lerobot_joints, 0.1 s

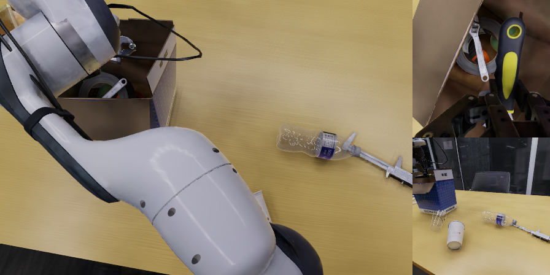R joints 33 42 20 -51 -19 99 103, 578 528 278, 15 6 -99, 80 58 16, 27. Camera 219 216 989, 33 7 -94, 21 -98 0
{"j1.pos": 33.3, "j2.pos": 41.7, "j3.pos": 20.4, "j4.pos": -51.1, "j5.pos": -19.3, "j6.pos": 99.2, "j7.pos": 103.5, "grip.pos": 30}

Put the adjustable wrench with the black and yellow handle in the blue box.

{"j1.pos": 33.0, "j2.pos": 41.7, "j3.pos": 20.5, "j4.pos": -52.2, "j5.pos": -19.0, "j6.pos": 100.1, "j7.pos": 103.5, "grip.pos": 0}
